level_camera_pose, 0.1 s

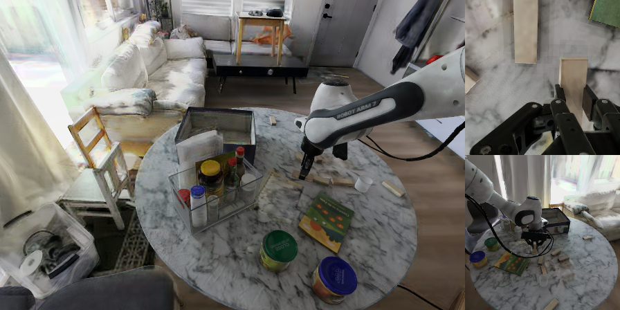R 292 559 595, 1 100 0, -39 0 -92, 24. Camera 609, 4 63 78, 100 -6 0
R573640399501600500461500408024

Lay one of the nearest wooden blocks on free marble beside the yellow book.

R573638398501600499461500408000
